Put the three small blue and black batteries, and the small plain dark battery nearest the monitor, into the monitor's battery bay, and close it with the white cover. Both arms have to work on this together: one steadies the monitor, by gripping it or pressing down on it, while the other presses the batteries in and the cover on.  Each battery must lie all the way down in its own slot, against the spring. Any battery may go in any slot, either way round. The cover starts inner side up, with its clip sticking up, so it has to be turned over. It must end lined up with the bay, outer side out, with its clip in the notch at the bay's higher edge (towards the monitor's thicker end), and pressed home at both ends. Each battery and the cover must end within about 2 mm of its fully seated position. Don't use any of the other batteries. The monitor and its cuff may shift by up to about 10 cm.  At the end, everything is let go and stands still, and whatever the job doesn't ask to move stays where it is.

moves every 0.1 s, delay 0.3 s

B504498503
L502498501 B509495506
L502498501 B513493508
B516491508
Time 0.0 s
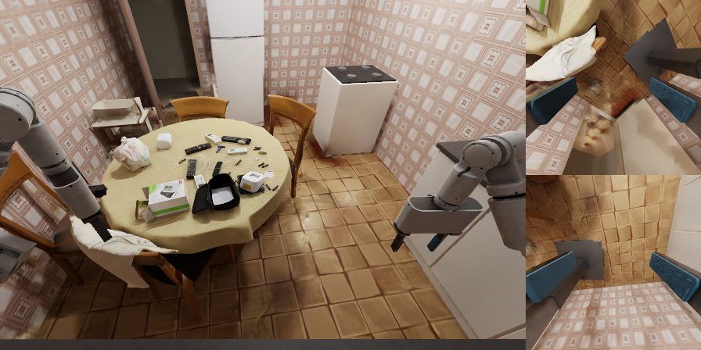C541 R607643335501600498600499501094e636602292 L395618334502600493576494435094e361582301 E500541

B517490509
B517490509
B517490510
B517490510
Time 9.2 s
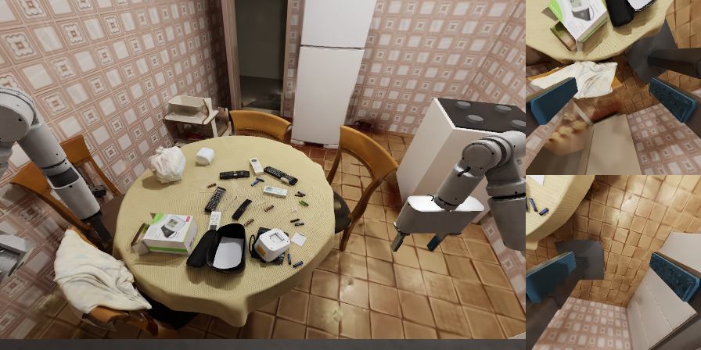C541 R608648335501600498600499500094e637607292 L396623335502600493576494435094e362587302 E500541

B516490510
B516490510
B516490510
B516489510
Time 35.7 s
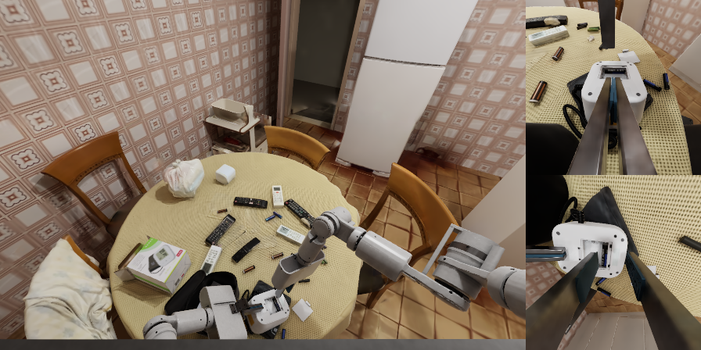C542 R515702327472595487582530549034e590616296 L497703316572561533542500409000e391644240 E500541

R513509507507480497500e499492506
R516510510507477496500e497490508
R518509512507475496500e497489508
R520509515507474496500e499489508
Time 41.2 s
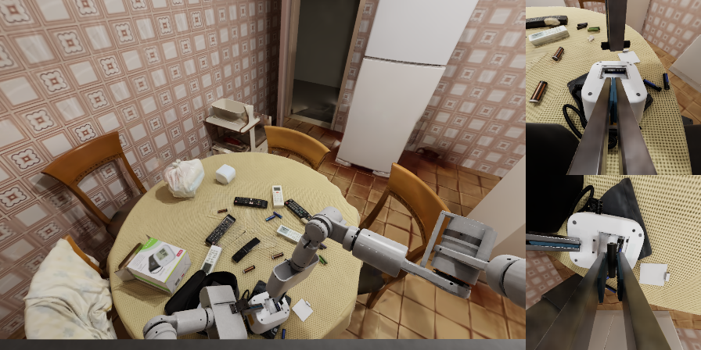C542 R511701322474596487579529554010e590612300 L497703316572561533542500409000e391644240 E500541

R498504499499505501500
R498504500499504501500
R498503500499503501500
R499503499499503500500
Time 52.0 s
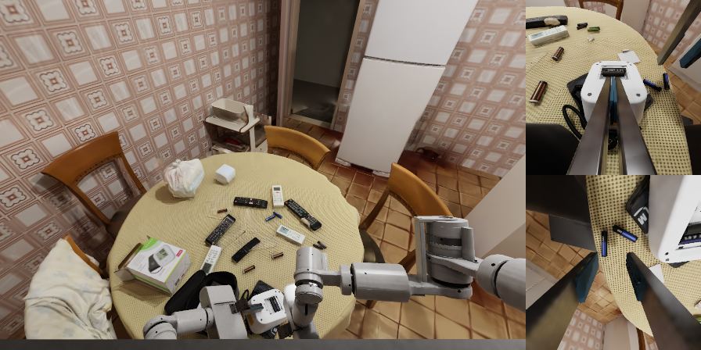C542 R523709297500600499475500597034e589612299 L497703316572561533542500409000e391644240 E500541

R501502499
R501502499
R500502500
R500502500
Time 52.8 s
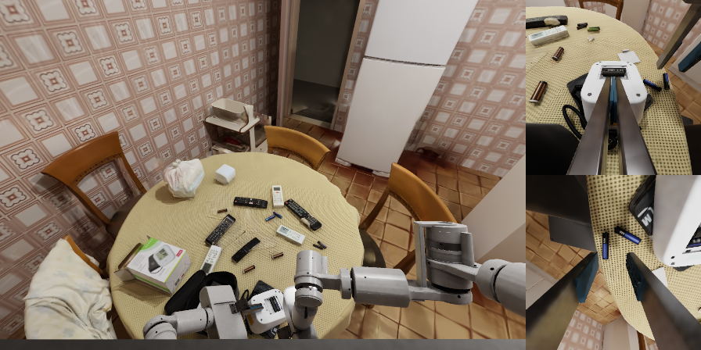C542 R522711296499600499475500597034e589614298 L497703316572561533542500409000e391644240 E500541

R500502500
R500502500
hold
hold
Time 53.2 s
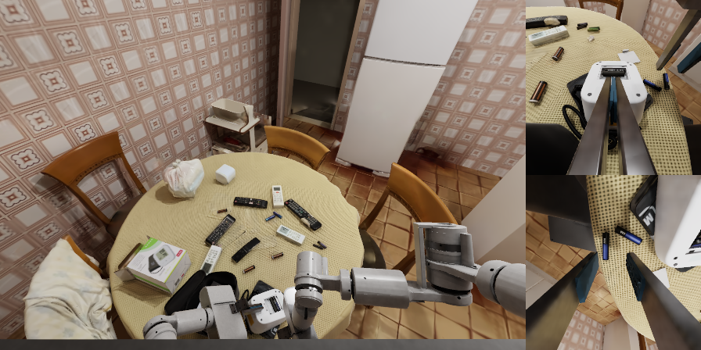C542 R522712296499600499475500597034e589614297 L497703316572561533542500409000e391644240 E500541

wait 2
R498504496501501500495
R497509493501502500495
R496510492500502500493
R496509493500503500495
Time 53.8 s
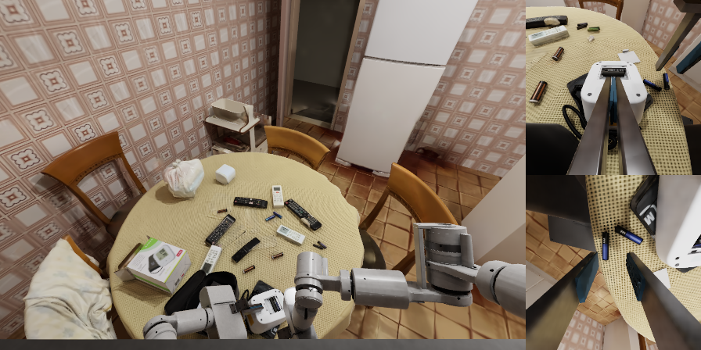C542 R523713296500600500475500597033e589615297 L497703316572561533542500409000e391644240 E500541

R497508495
R498508497
R499508499
R499508500
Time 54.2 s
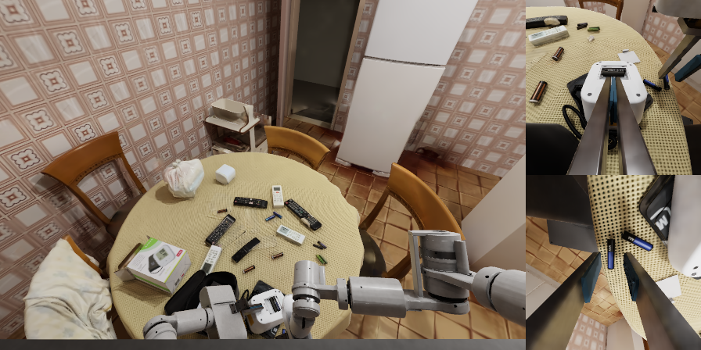C542 R521717293500600500478500598027e587617294 L497703316572561533542500409000e391644240 E500541

R499505500500501500480
R500501499500501500480
R500499499500500500489
hold
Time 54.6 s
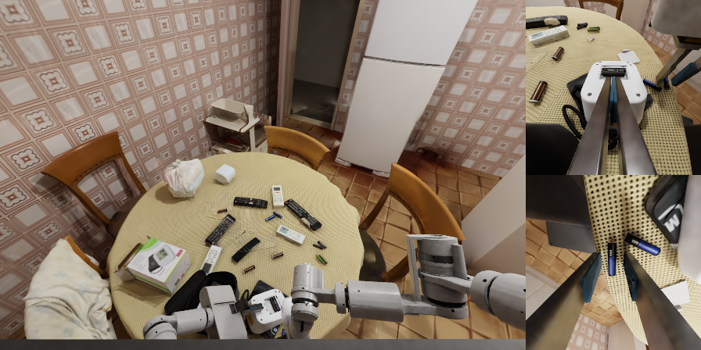C542 R521720293500600500479500598023e586618293 L497703316572561533542500409000e391644240 E500541

hold
hold
R500489501
R499478502499501501500
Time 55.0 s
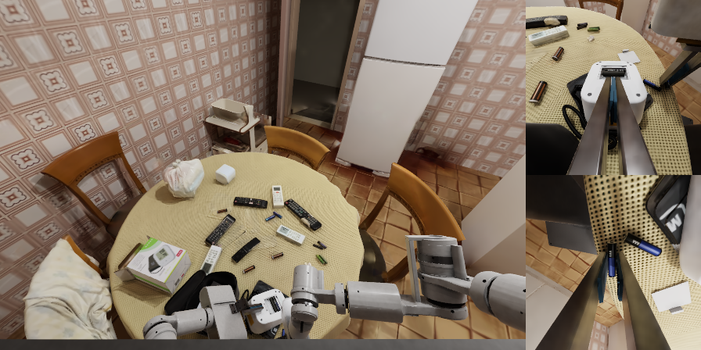C542 R521720293500600500479500598010e586618293 L497703316572561533542500409000e391644240 E500541

R497478510498508501500e506496505
R496481517497514501500e503497504
R493483519496516502500
R492484522496518503500
R492484523496519503500
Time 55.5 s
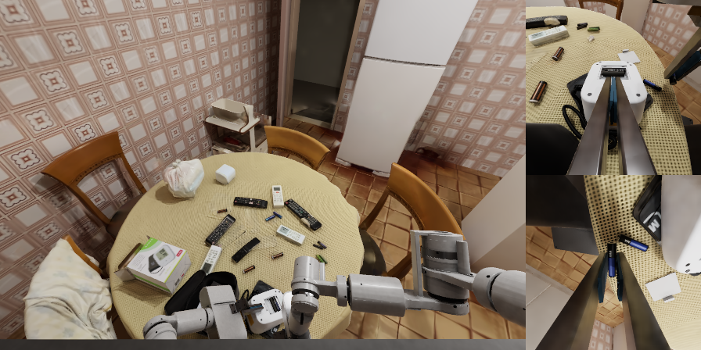C542 R520713294498600498486502599010e587617294 L497703316572561533542500409000e391644240 E500541

R493484522496518502500
R493484522496518502500
R492484522495518503500
R492484523495518503500
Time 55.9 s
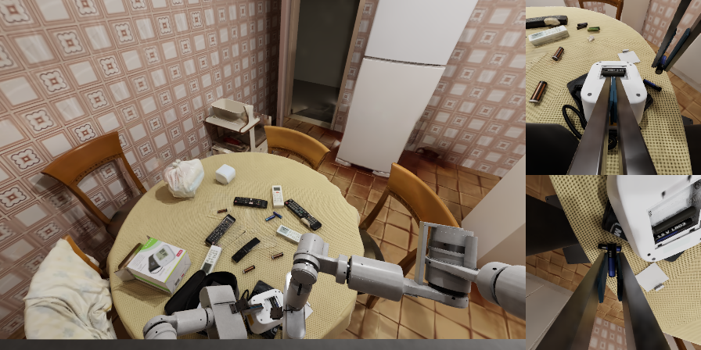C542 R516706303493600493512508599010e587614297 L497703316572561533542500409000e391644240 E500541

R492484523496518503500
R492485522496518502500
R492485521496518502500
R492492514496518503500
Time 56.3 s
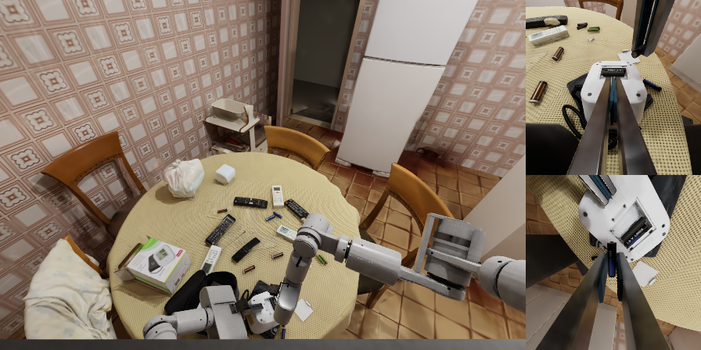C542 R513700313487599489538515591010e587612299 L497703316572561533542500409000e391644240 E500541

R494500508495518503500
R495506503496517502500
R496509499497515502500
R497508498497511502500
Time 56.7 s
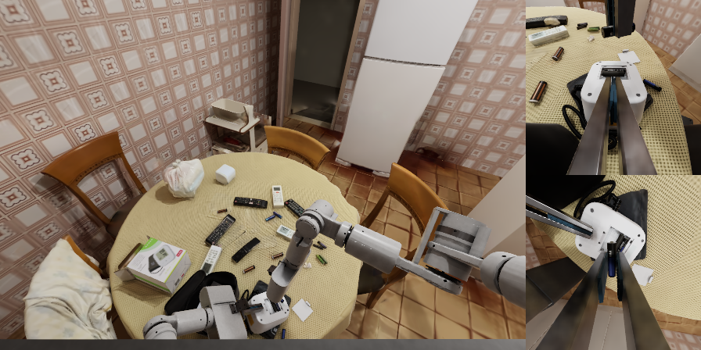C542 R510695321481597487561522576010e586610301 L497703316572561533542500409000e391644240 E500541

R498508499497510501500
R497507499497510501500
R498507499498509502500
R498506499498508502500
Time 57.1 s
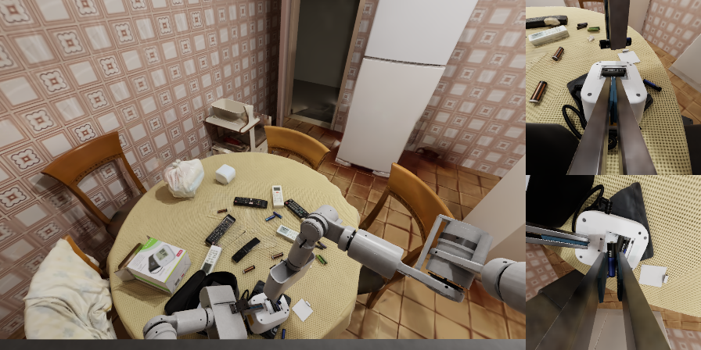C542 R509698321475596486574528561010e587613298 L497703316572561533542500409000e391644240 E500541

R499505499498506501500
R498504499499505500500
R498504499499504500500
R499504499499504501500
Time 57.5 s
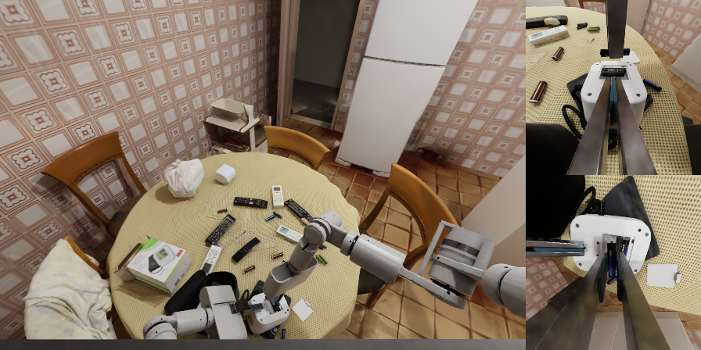C542 R508701321472595487581531550010e588615296 L497703316572561533542500409000e391644240 E500541

R499503499499504501500
R498503499499503500500
R499502500
R499502500500501500500
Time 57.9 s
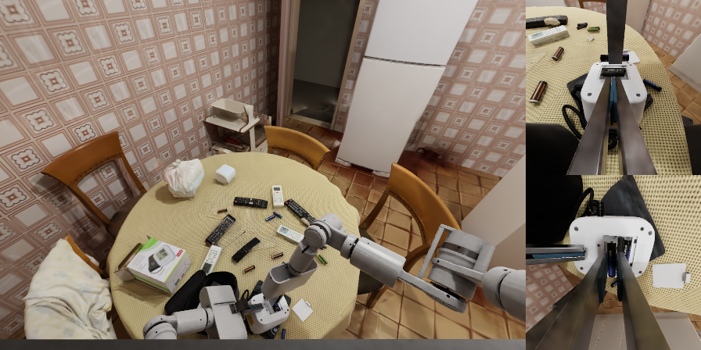C542 R507703320470595487584532544010e588616295 L497703316572561533542500409000e391644240 E500541

R499502500
R499502500
R499502500
R499502499
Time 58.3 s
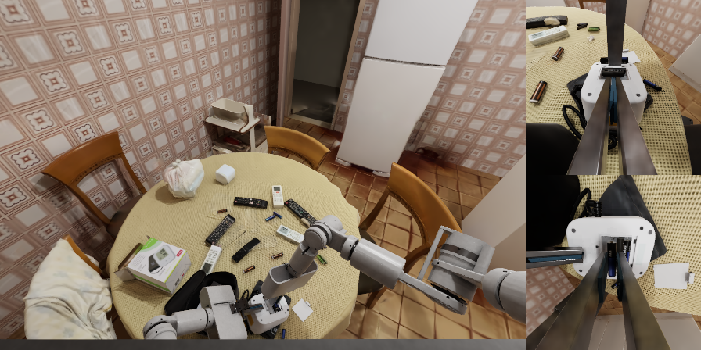C542 R507704320470595487585533542010e588617295 L497703316572561533542500409000e391644240 E500541

R499502499
R499502500
R499502500
R499501500
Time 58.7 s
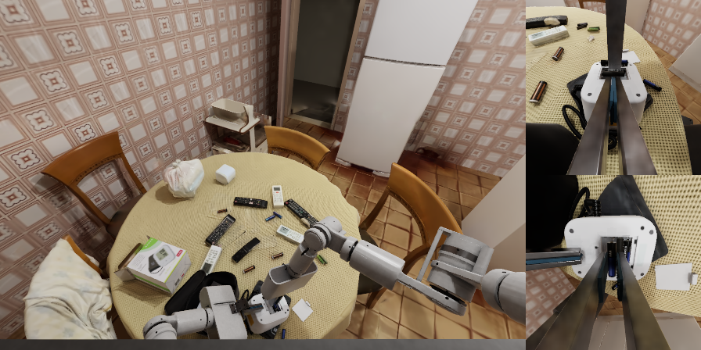C542 R507705320470595487585533541010e588617294 L497703316572561533542500409000e391644240 E500541

R499501499500501500500
R499502499
R499502500
hold
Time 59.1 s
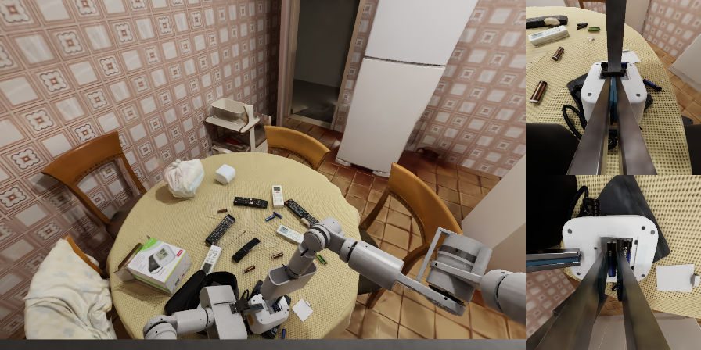C542 R507706320470595487585532541010e587617294 L497703316572561533542500409000e391644240 E500541

hold
hold
hold
R499501499
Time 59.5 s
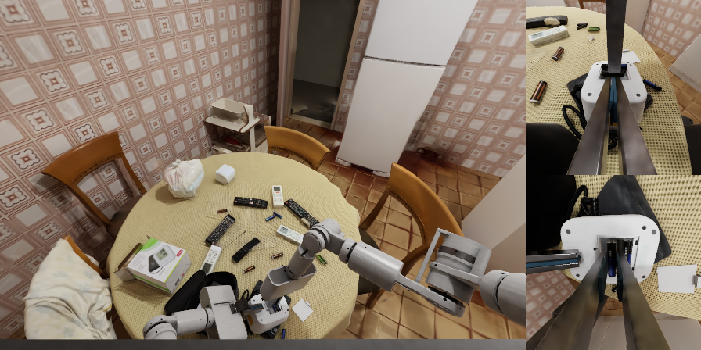C542 R506707320470595488586533540010e587618294 L497703316572561533542500409000e391644240 E500541

R498503499 L500501500
R498503500499501501500 L499502500
R499503500 L499502500
R499503499
R499503499 L500502499
R499502499
R500501500500500499506
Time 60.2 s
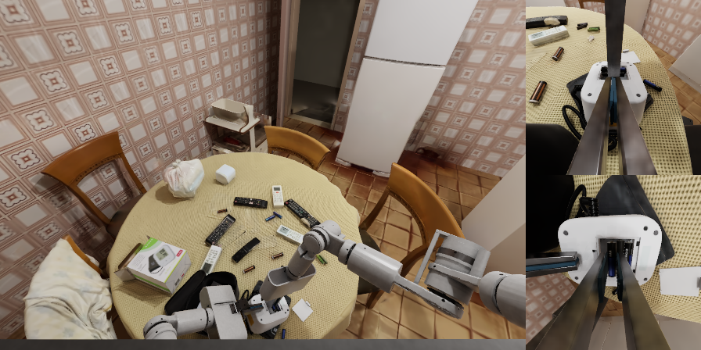C542 R506708320469594487586533539010e586618293 L497703316572560533542500409000e391644241 E500541

R500500500500500500506
hold
hold
hold
